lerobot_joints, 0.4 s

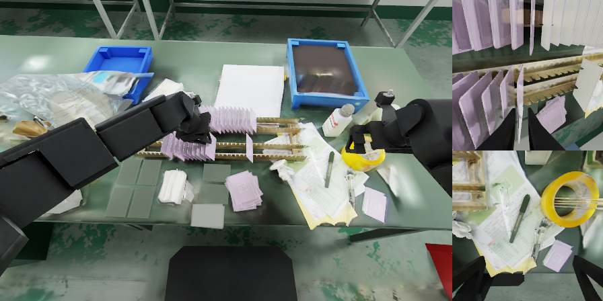R joints -12 46 21 -107 -43 -27 89, 479 -344 171, 17 0 -99, 0 -100 0, 99. L joints 42 -25 -64 80 83 37 -61, 555 83 88, -1 -39 -92, -3 -92 39, 13. Torso joints 20. Base. Camera 217 24 618, 50 0 -87, 0 -100 0
{"right_j1.pos": -11.8, "right_j2.pos": 45.8, "right_j3.pos": 21.3, "right_j4.pos": -106.6, "right_j5.pos": -43.1, "right_j6.pos": -26.5, "right_j7.pos": 88.9, "right_grip.pos": 99, "left_j1.pos": 41.8, "left_j2.pos": -24.9, "left_j3.pos": -64.0, "left_j4.pos": 79.9, "left_j5.pos": 83.5, "left_j6.pos": 37.5, "left_j7.pos": -61.5, "left_grip.pos": 13, "t1.pos": 20.0, "forward.pos": 0.0, "left.pos": 0.0, "turn_left.pos": 0.0}

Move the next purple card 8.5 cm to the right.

{"right_j1.pos": -11.8, "right_j2.pos": 45.8, "right_j3.pos": 21.3, "right_j4.pos": -106.6, "right_j5.pos": -43.1, "right_j6.pos": -26.5, "right_j7.pos": 88.9, "right_grip.pos": 99, "left_j1.pos": 41.3, "left_j2.pos": -23.8, "left_j3.pos": -64.3, "left_j4.pos": 78.4, "left_j5.pos": 83.5, "left_j6.pos": 36.9, "left_j7.pos": -60.8, "left_grip.pos": 12, "t1.pos": 20.0, "forward.pos": 0.0, "left.pos": 0.0, "turn_left.pos": 0.0}
